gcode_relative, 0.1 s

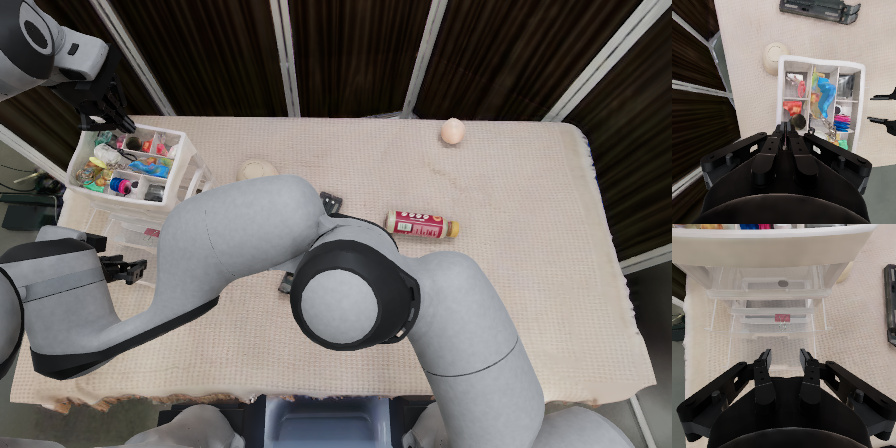R 344 397 124, 42 -10 -90, -22 -98 0, 45. L 588 379 255, 1 -13 -99, -98 19 -3, 1. Camera 141 -28 843, 37 -1 -93, -2 -100 0

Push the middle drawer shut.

T1 G91 G1 X6.8 Y-0.8 Z-2.3 A-0.1 B-0.9 C0.1 S45.0
T2 G91 G1 X0.0 Y0.0 Z0.0 A0.0 B0.0 C0.0 S0.0
